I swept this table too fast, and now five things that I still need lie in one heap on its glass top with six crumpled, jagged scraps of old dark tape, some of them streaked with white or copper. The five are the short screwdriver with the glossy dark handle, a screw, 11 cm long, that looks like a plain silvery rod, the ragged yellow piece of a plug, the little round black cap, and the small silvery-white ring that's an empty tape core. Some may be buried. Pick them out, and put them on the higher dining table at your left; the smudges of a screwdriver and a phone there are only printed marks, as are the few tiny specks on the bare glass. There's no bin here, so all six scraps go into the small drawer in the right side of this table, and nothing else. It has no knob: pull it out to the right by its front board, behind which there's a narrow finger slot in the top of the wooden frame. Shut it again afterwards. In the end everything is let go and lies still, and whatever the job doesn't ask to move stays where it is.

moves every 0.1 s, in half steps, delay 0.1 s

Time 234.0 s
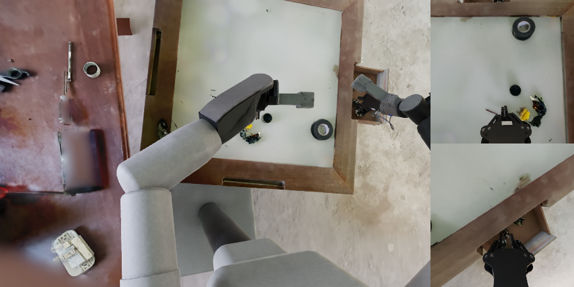C579 R673714304507596529558473577020e664604219 L567707293526596508501508400000e487617241

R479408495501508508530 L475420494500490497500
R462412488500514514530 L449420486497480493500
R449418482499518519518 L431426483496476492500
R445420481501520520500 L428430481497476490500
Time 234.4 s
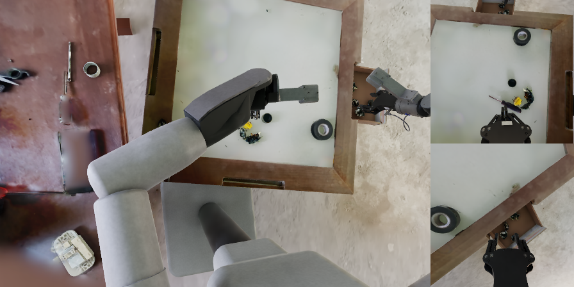C579 R668697300503596526566478572048e669597211 L560693291527596509511506401000e477613241

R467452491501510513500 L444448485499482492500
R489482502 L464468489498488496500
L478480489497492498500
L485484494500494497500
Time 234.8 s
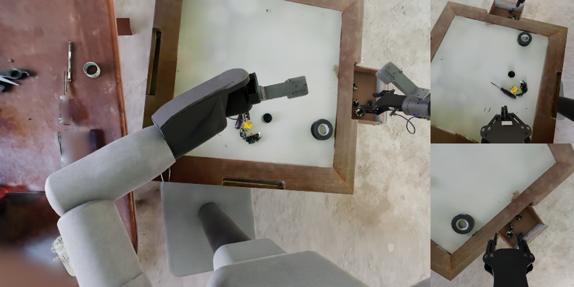C579 R662689298498597526571484568049e671596206 L550683288529595510523503403000e463612237

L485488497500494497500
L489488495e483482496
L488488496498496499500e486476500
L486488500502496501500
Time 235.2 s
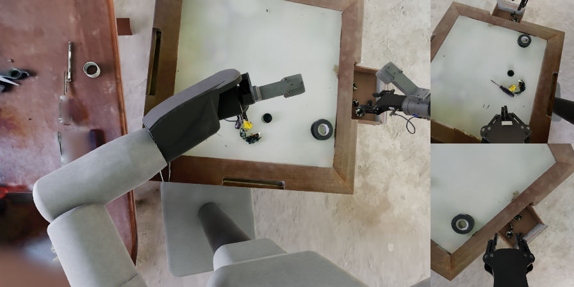C579 R662689298497597526571484568049e671596206 L547681287531595510526502404000e460611235

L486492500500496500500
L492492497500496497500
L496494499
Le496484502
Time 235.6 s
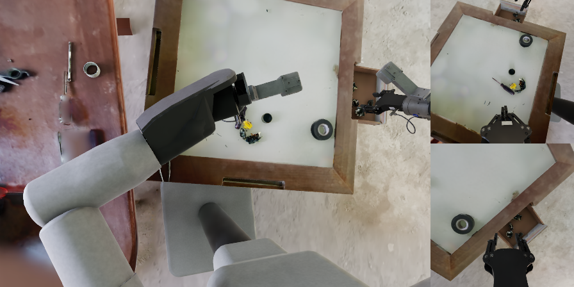C579 R662689299497596526572483568049e671596206 L545679287531594511529502404000e458609234

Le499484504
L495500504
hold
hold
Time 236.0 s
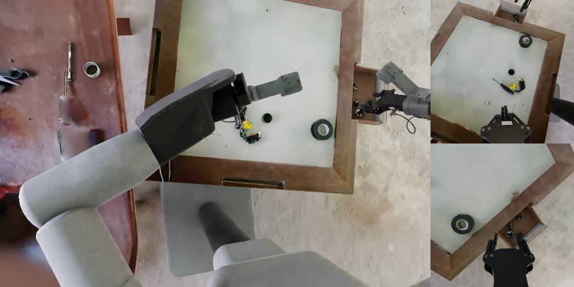C579 R662689299497596526572483568049e671596206 L545679287531594511529502404000e458608235

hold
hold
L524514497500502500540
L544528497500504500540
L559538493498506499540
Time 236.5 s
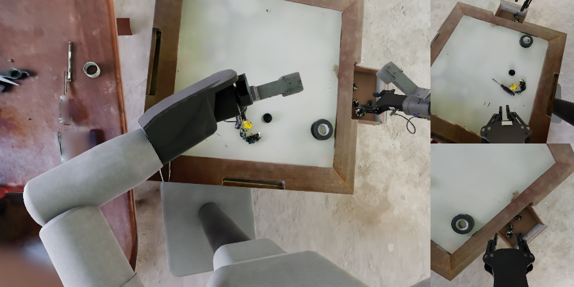C579 R662689299497596526572483568049e671596206 L548681287531594511529502404021e460609235

L559542495498506499522e551504521
L562544495498506499509e556500522
L533526501
L534526500500504503500
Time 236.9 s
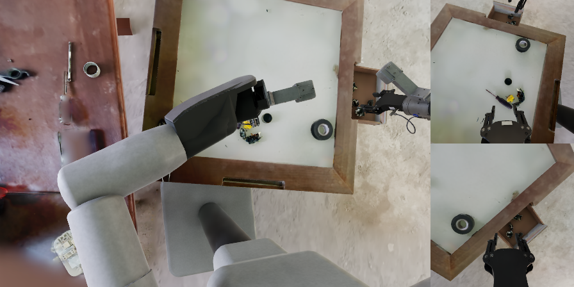C579 R662689299497596526572483568049e671596206 L559688285533594509525501403052e469611239

L549536500500506500500
L559540493498506499500
L535530495
L528524498500504500500e533494509
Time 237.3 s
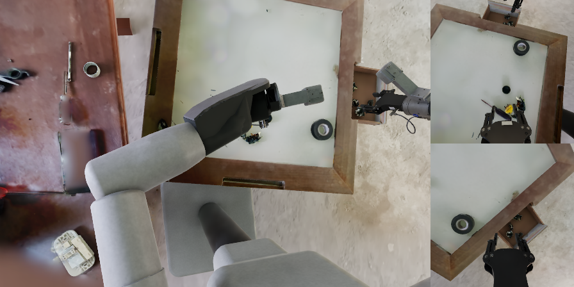C579 R662689299497596526572483568049e671596206 L568694285533594508522500402052e477613241

L529522501e533490509
L525520503
L522516501502502501500
L517514497
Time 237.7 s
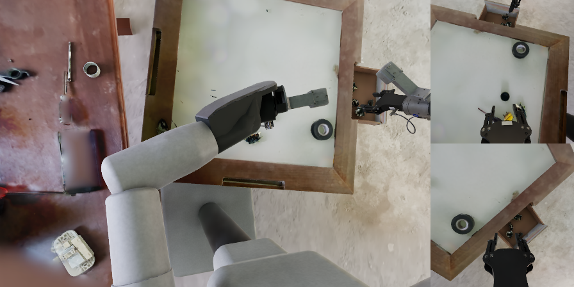C579 R662689299497596526572483568049e671596206 L574698285534594507520500402052e484613242

L514512498
L512512501499502502500
L512512501
L512510501
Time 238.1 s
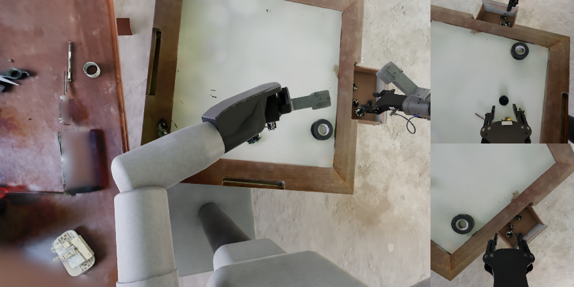C579 R662689299497596526572483568049e671596206 L577700284534594506519500402052e487614242

L513508499500502500500
L507506500
L502504501
hold
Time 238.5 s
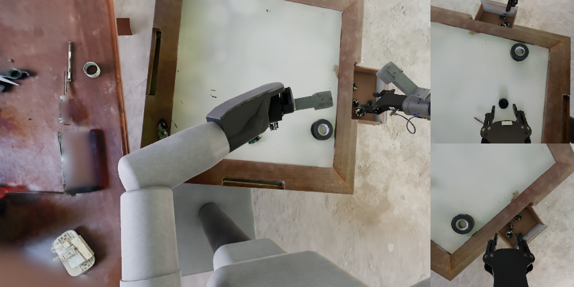C579 R662689299497596526572483568049e671596206 L579701284534594506518499402052e490614242

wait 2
L500522500
L503540500
L502544497
L504538498
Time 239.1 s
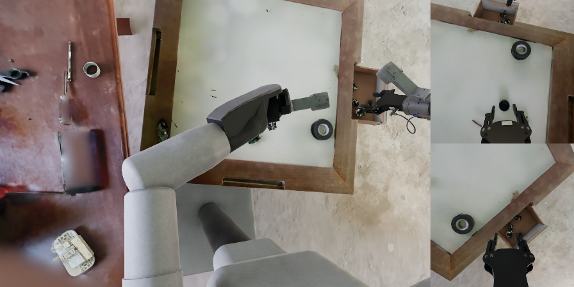C579 R662689299497596526572483568049e671596206 L580706285534594506518500402052e491616242

L503530500
L501526498
L500514500502500501495
L500504500502500501495
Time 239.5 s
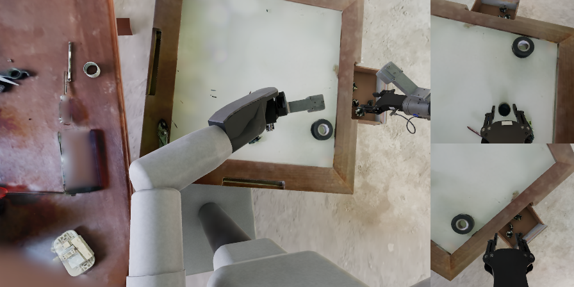C579 R662689299497596526572483568049e671596206 L580711285534594506518500402052e493619241

L500500500500500500490
L500500500500500500490
L500500500500500500490
L500500500500500500490
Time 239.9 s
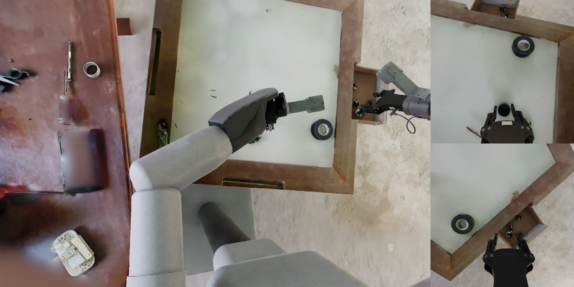C579 R662689299497596526572483568049e671596206 L580712285534594506518500402039e494619241

L500500500500500500490
L500500500500500500490
L500500500500500500495
L500500500500500500495
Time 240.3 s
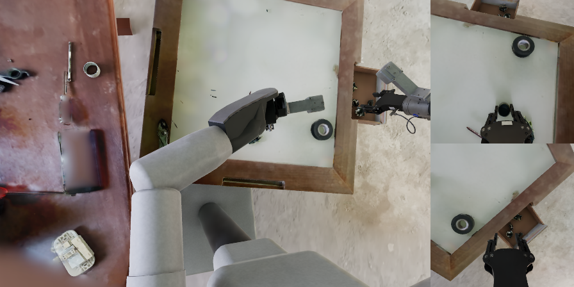C579 R662689299497596526572483568049e671596206 L580712285534594506518500402035e494619241

L500484500500500500495
L500470500500500500505
L499444504
L499430504
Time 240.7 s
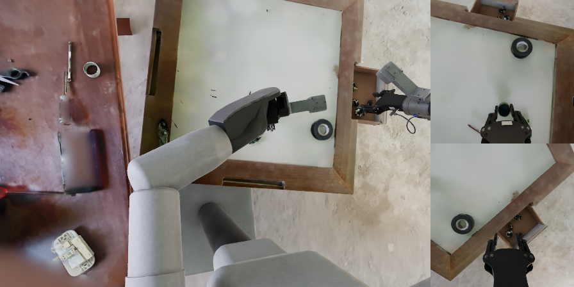C579 R662689299497596526572483568049e671596206 L580708284533594506518500402035e492617241

L476420503501494498500
L452416496501488498500
L433422495501484498500
L430426492501484498500
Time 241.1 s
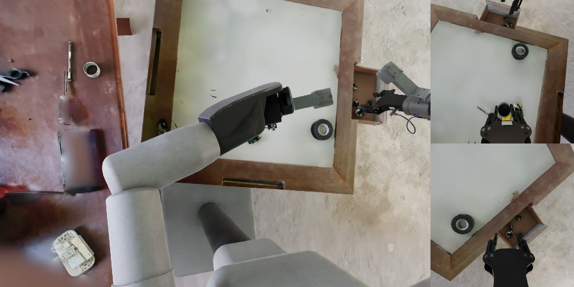C579 R662689299497596526572483568049e671596206 L573693283532594508524500403035e481612242

L424430490501484498500
L424430490501484498500e419470480
L456460493500490497500e454472489
L485484504
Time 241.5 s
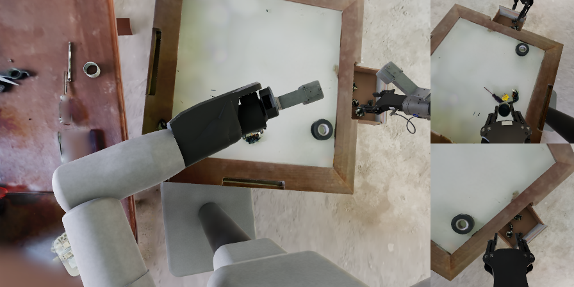C579 R662689299497596526572483568049e671596206 L560681281532594511534499406035e467610239

hold
hold
hold
L484500506500498503500e493492500
L439502528501492506500e471476492
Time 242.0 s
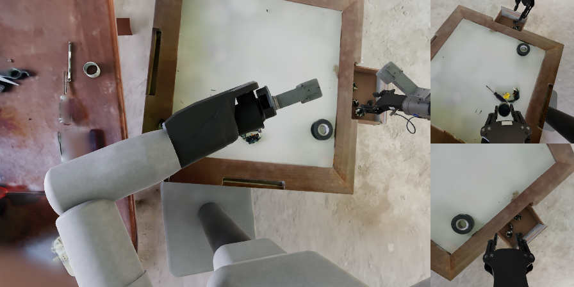C579 R662689299497596526572483568049e671596206 L557679282532594512535500406035e463607238

L374502554502482511500e442458479
L315494573504472515500e419440463
L272482575504464515500e404430442
L247468562504458512500e399428422
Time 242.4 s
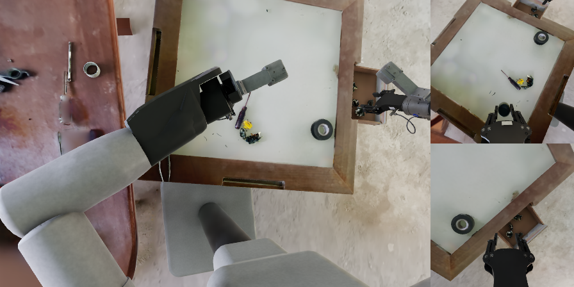C579 R662689299497596526572483568049e671596206 L530679292523596517548504412035e452599232

L237458540504454505500e400432403
L246454515503452500500e407444389
L271456488503454495500e423460383
L310462472505458489500e438474386
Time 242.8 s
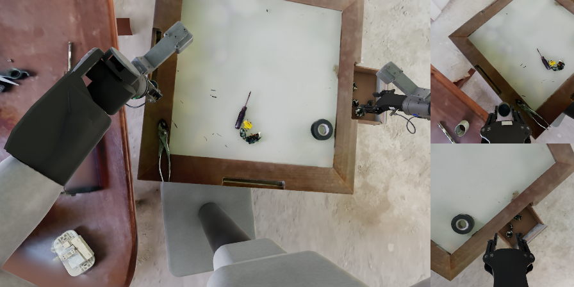C579 R662689299497596526572483568049e671596206 L479671297514596524573506432035e433587213

L353472463505466486500e454488399
L398482465502474487500e471498423
L443490480501484491500e485502455
L477494494502494497500e494502481
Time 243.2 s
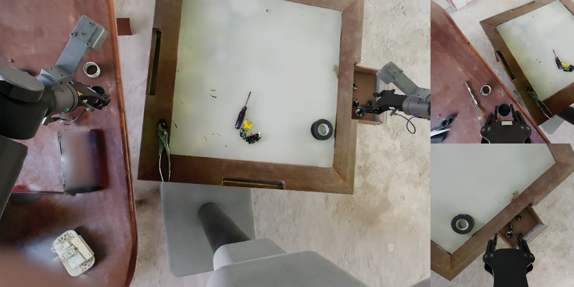C579 R662689299497596526572483568049e671596206 L452667291516594529586501449035e425584195

L497498498
hold
hold
hold
